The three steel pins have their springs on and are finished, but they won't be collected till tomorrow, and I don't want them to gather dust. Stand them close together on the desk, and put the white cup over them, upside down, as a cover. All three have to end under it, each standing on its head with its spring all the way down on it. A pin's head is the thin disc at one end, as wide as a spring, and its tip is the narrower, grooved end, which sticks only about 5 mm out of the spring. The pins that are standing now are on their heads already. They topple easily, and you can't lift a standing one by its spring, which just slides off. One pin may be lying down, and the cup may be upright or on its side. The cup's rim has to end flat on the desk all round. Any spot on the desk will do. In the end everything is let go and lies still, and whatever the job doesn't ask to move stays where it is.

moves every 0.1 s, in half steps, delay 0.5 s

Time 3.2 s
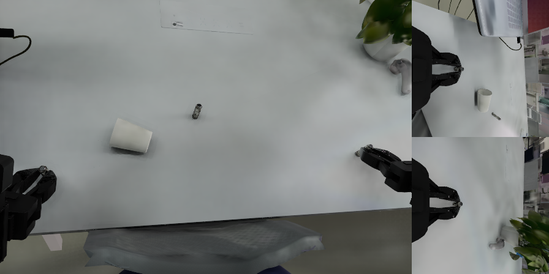C561 R649668340492566574599500512014e638610211 L455668309510566574599501486015e477607183

hold
R488496499500496500490 L510498498498506500490
R478492501500492500490 L522492501498512500490
R444492503500482500490 L556492505500530500490
R418492508502474500490 L584492510502546500490
R397492511502468500490e532490511 L600496513502556500490
R395492513502468500490e533490520 L607496515502558500490
R393492513502466498490 L609494519502554502490
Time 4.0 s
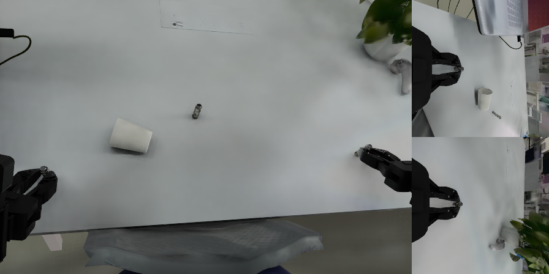C561 R647668340490567573599500513014e638610211 L456668308512567573599500483015e476607184

R389492515502466500490 L609494519502548502490
R391492515502466500490 L611492521502538500490
R393490517504466500490 L611492523502530500490
R393490515504468500490 L613492523502522500490
R393492515502468500490 L613490525502518500490
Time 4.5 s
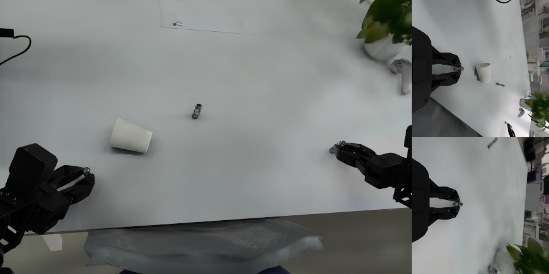C561 R626668341473568569593500536014e643608214 L479668309542567562583499444015e466603188

R389492515502466500490 L613490535504508498490
R393490517502466500490 L608490545
R393490517502466500490 L591490568502480498490
R393492517504468500490e469500565 L572490587502462498490
R393492517504468500490e461500564 L552488596502452498490
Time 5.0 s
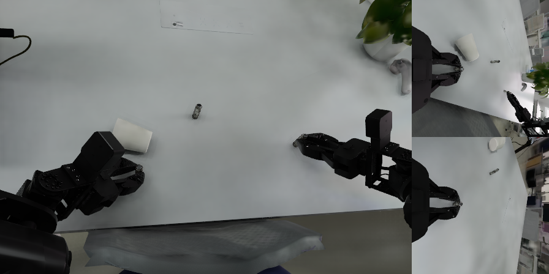C561 R599668342455568558579501561014e645608224 L505668313556568548565500424015e464605199

R389492513502468502490 L532490598502446498490
R407490516502472502490 L522490585502458498490
R421490514502476500490 L523490571502470496490e550500552
R447492512502484500490 L515492563502484498490e514494555
R461492510502490502490 L517492557502494500490
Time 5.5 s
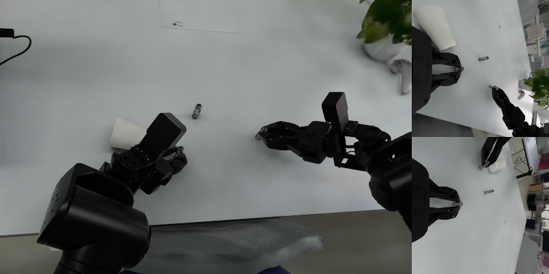C561 R572668345440568543558500581014e641608239 L525668328547567557577501436015e480612210

R484494507 L516492547
R492492506 L516492537e488490539
R496492506 L507492522e481492525
R496492504 L495492512
R496492504 L498492508
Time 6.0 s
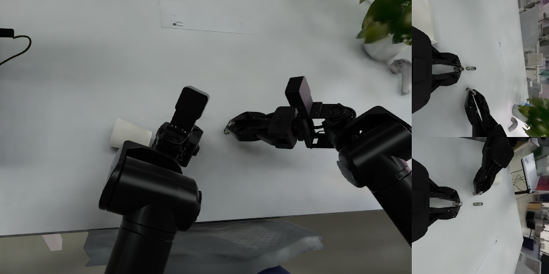C561 R553668346432568529541501591014e633606252 L530668347529567568592500460015e496614222

R498492504 L500492508
R498494504 L500492508
R500496502 L498492506
L500494506
L500494504
